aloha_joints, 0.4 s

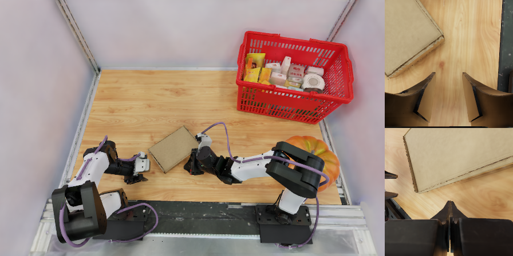R joints 64 99 37 25 7 52, 180 65 38, 46 65 -60, 32 -75 -58, 0. L joints 13 64 25 -57 50 103, 140 224 52, 11 -77 -63, -99 -8 -8, 45. Camera -164 17 952, 50 3 -87, 3 -100 -2
[0.226, 1.109, 0.433, -0.993, 0.878, 1.803, 0.49, 1.109, 1.725, 0.650, 0.429, 0.114, 0.900, 0.00]

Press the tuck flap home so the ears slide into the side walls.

[0.216, 1.091, 0.468, -0.922, 0.963, 1.813, 0.49, 1.122, 1.723, 0.650, 0.449, 0.140, 0.901, 0.00]
